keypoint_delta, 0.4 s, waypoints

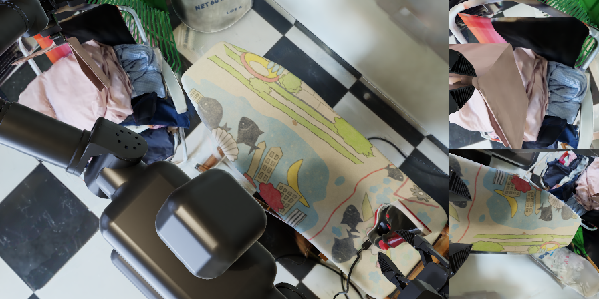R 342 878 -50, -29 76 58, 52 -39 76, 52. L -485 1176 531, -3 100 -1, 44 0 -90, 9. Camera 1221, 0 99 17, 100 0 0

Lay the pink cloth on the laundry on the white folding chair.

R500500500498502496502499503 L537516504495500507504500490
